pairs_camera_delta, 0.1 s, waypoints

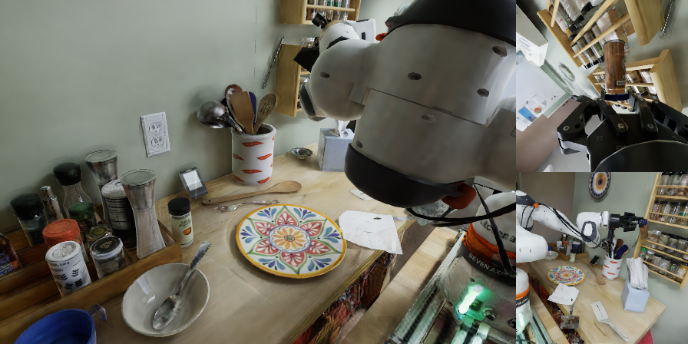R 222 -424 829, 16 -57 80, -83 -52 -20, 50. Camera 467, 3 -89 -46

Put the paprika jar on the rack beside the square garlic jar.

position x=-16 y=-9 z=+10 rotation rx=+4.4 ry=-2.8 rz=+1.9 grip=-39
